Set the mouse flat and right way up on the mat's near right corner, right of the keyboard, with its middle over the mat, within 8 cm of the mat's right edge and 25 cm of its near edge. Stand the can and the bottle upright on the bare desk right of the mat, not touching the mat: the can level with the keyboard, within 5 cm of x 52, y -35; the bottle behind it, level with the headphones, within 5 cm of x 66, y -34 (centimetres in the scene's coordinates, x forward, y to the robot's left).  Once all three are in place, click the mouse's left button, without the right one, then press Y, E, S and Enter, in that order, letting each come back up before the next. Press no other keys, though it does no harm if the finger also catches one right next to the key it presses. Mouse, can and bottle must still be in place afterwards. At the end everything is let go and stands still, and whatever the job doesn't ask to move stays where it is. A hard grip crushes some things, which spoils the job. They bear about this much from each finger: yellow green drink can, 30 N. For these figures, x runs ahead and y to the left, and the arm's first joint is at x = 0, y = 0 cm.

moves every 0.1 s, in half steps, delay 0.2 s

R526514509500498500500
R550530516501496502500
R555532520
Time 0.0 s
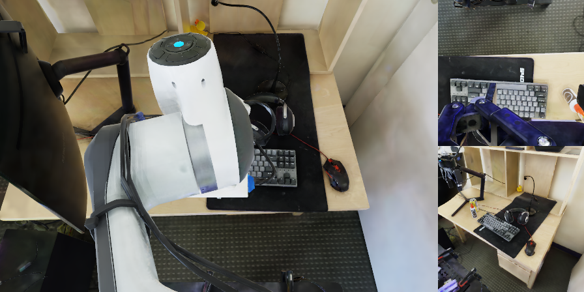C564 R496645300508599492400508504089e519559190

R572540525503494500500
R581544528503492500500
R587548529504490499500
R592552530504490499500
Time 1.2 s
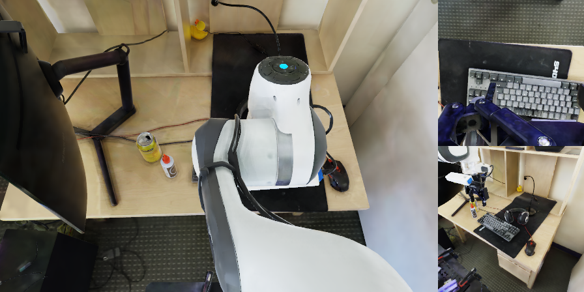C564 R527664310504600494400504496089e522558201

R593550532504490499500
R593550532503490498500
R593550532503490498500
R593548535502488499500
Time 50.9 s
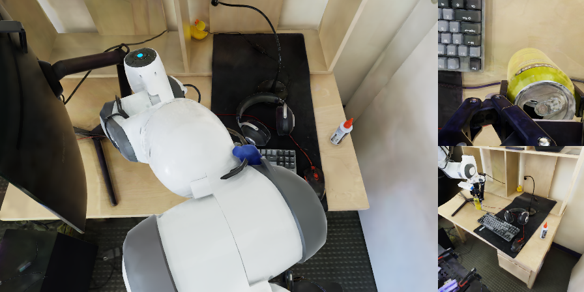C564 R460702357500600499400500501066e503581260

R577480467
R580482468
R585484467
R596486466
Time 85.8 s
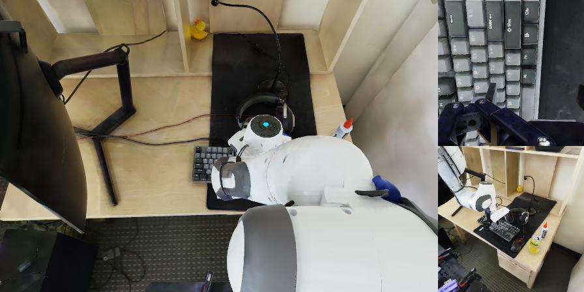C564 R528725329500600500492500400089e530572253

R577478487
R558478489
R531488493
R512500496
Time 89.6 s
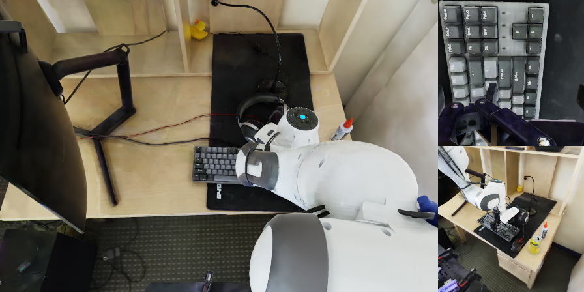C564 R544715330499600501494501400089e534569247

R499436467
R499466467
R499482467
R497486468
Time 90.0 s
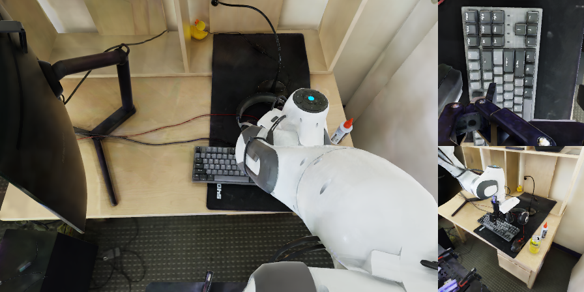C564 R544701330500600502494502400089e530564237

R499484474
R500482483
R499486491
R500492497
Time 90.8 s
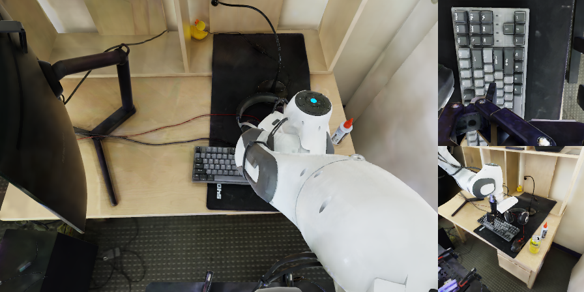C564 R544698326499600500494500400089e528562233

R501504504
R501504504
R501504504
R501504504
R501504504
R501504504
R500504507
R500502507
R500500507
R502498506
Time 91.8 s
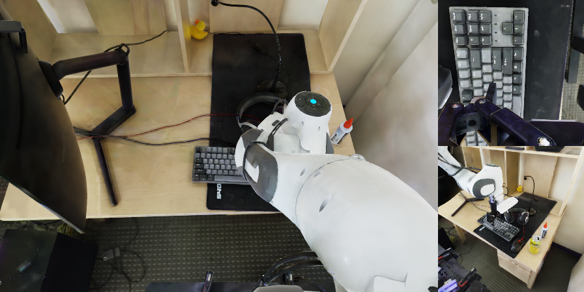C564 R543699326499600500494500400089e528562233

R501498504
hold
hold
hold
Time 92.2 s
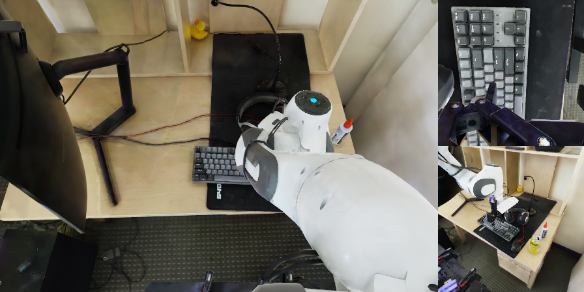C564 R544699326499600500493500400089e529562233

hold
hold
hold
hold
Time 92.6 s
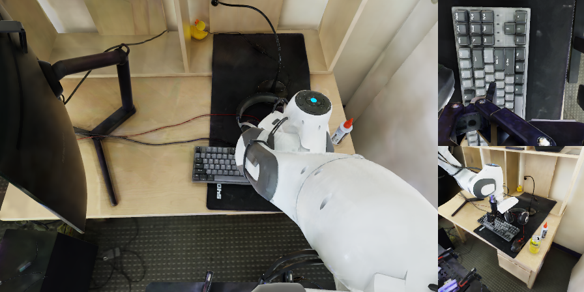C564 R544699326499600500493500400089e529562233

hold
hold
hold
hold
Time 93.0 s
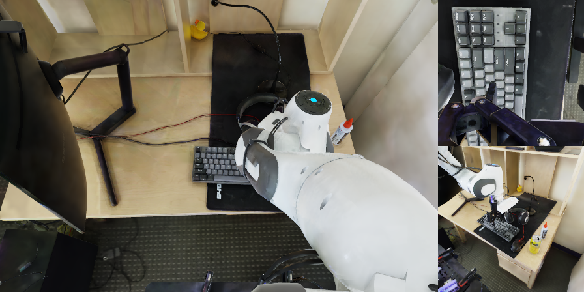C564 R544699326499600500493500400089e529562233

hold
hold
hold
hold
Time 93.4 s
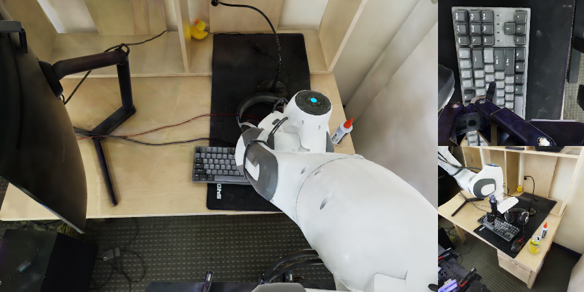C564 R544699326499600500493500400089e529562233

done
